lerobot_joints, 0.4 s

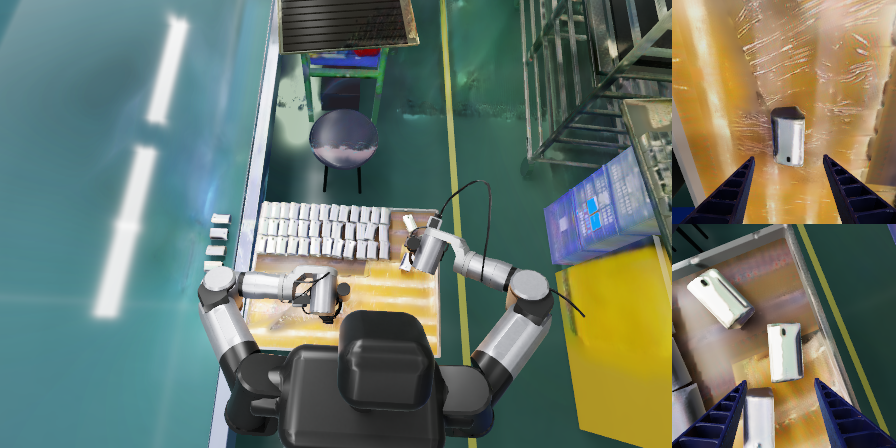R joints -77 -60 84 -101 -58 66 2, 443 -230 72, 36 -14 -92, -36 -93 0, 63. L joints -60 47 -67 -127 63 90 -92, 231 80 76, 0 0 -100, 100 0 0, 64. Camera 68 48 1319, 34 2 -94, 4 -100 -1
{"right_j1.pos": -76.7, "right_j2.pos": -59.6, "right_j3.pos": 83.7, "right_j4.pos": -101.1, "right_j5.pos": -58.2, "right_j6.pos": 65.8, "right_j7.pos": 1.6, "right_grip.pos": 61, "left_j1.pos": -60.2, "left_j2.pos": 46.8, "left_j3.pos": -67.4, "left_j4.pos": -127.2, "left_j5.pos": 62.8, "left_j6.pos": 89.6, "left_j7.pos": -91.7, "left_grip.pos": 62}

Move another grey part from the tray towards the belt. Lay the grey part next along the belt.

{"right_j1.pos": -76.1, "right_j2.pos": -60.1, "right_j3.pos": 84.2, "right_j4.pos": -100.3, "right_j5.pos": -57.4, "right_j6.pos": 63.8, "right_j7.pos": -0.9, "right_grip.pos": 61, "left_j1.pos": -60.4, "left_j2.pos": 45.1, "left_j3.pos": -68.1, "left_j4.pos": -126.3, "left_j5.pos": 62.2, "left_j6.pos": 89.6, "left_j7.pos": -92.5, "left_grip.pos": 62}
